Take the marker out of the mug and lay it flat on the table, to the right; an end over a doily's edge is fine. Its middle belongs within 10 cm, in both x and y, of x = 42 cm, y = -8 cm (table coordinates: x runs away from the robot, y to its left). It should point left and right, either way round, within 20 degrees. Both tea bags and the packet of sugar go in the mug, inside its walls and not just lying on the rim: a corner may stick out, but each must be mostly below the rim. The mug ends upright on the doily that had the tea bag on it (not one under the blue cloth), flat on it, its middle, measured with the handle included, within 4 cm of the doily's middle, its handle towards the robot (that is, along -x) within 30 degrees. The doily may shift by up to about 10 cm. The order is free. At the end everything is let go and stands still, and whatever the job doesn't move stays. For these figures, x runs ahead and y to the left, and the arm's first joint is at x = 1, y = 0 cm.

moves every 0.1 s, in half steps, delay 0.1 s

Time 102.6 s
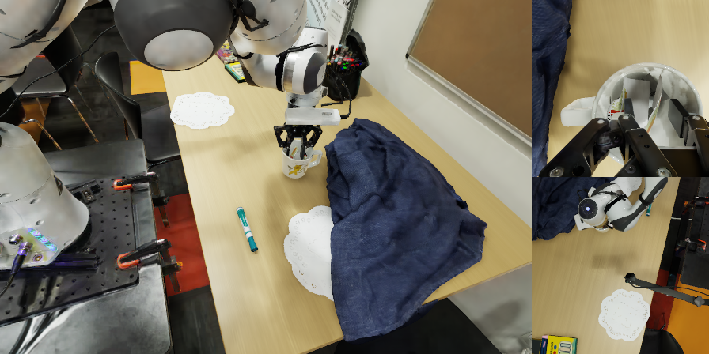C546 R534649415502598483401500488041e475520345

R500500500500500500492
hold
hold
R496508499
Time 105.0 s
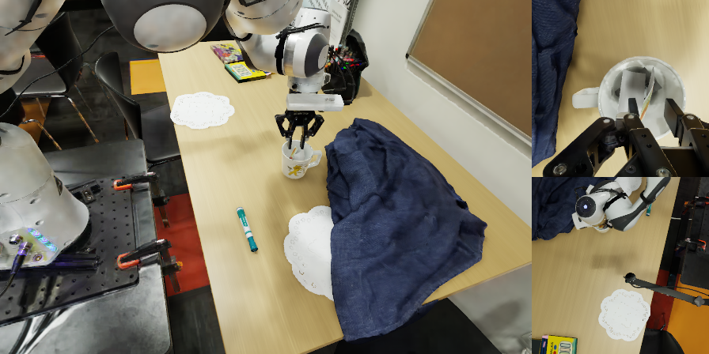C546 R534640417502598483401500488033e472515345

hold
hold
hold
hold
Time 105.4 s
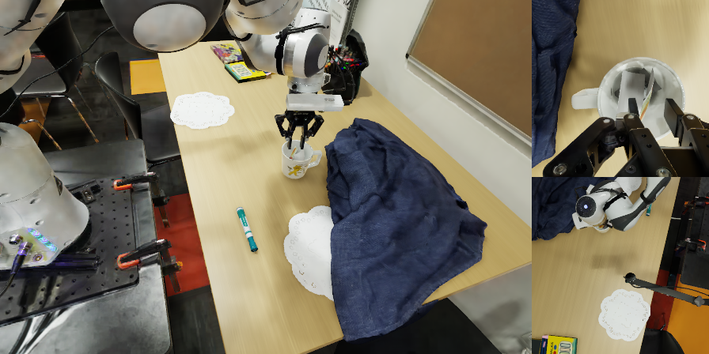C546 R534640417502598482401500488033e472515345

hold
hold
hold
hold
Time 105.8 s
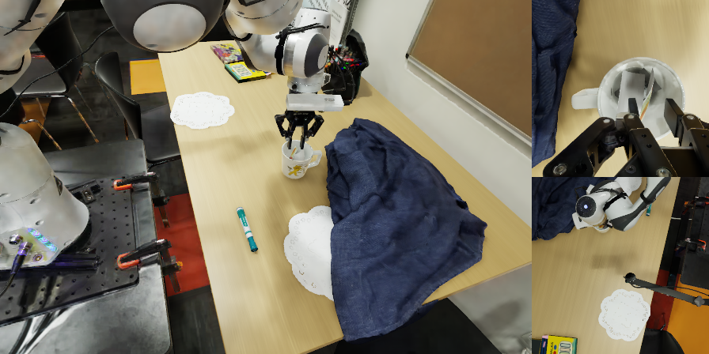C546 R534640417502598482401500488033e472515345

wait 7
R498486503492504497500
R493470503483506493500
R482474505470512487500
R476480511459516482500
R474490514452518478500
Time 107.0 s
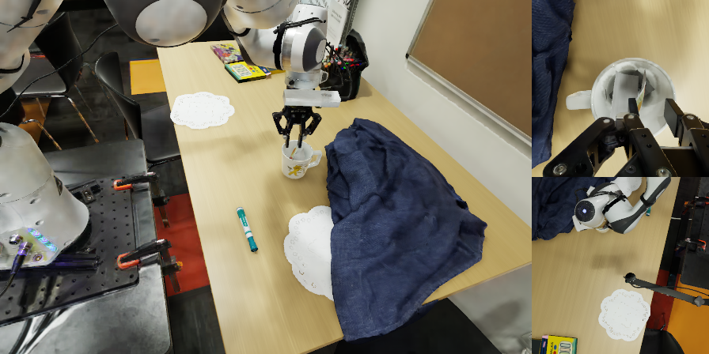C546 R531638417502597476400499491033e471515348

R480500513448518473500
R488508507448518473500
R494512501449518471500
R508524496464514479500
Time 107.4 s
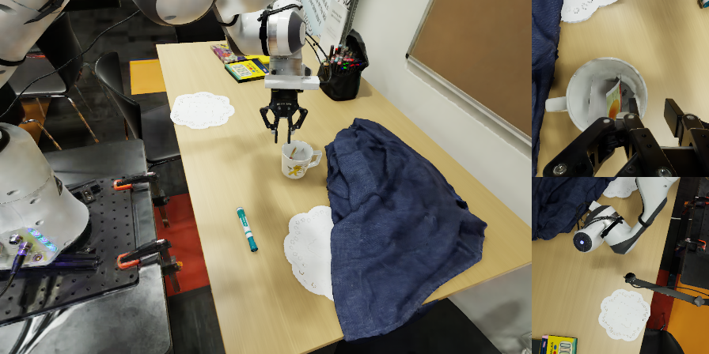C546 R523637419507587450400507498033e469516362

R518534490479508484500
R525540483491506489500
R529536478494504491500
R527532482496504492500
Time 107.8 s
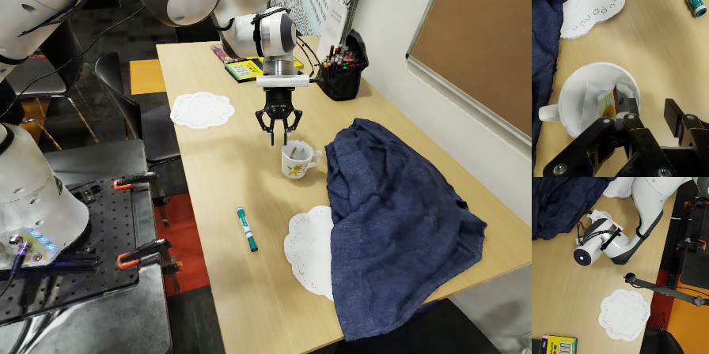C546 R523641417509582443401511500033e468519368

R521530490497502493500
R519528493500502493500
R518530495500502493500
R518526498500502493500
